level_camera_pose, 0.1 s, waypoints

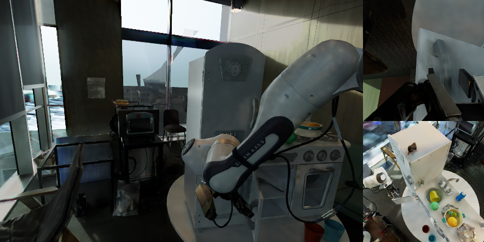R 257 455 591, 68 73 10, -15 0 99, 39. Camera 282, 1 21 98, 100 -3 0
R564614398568573510485500599039

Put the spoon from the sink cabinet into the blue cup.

R565614398568572510486500599038
